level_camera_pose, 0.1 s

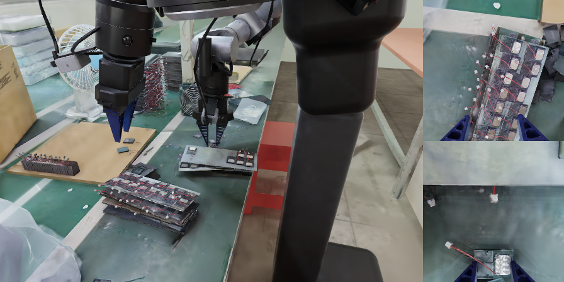R 2 447 789, -1 99 -15, -99 1 13, 28. L -172 254 490, -24 97 3, 12 -1 99, 40. Camera 461, 0 49 87, 100 0 0
R501612447499599485401501513028 L457564372476597503512499599040

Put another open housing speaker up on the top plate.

R500604449499599485401501513018
